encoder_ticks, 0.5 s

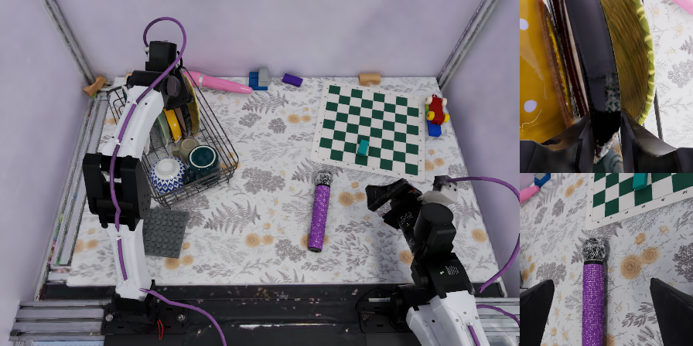R joints 6 25 20 -15 3 39, 248 -261 167, 95 6 -31, -14 -80 -59, 86. L joints -7 120 113 -43 -4 -25, 535 241 172, 66 -1 -75, 25 -94 23, 18. Camera -161 46 979, 50 -1 -87, -1 -100 1
2118,2327,2278,1881,2078,2496,86,1973,3411,3336,1564,2005,1765,18

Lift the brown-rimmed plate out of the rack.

2118,2327,2278,1881,2078,2496,86,2021,3337,3219,1659,2105,1747,0
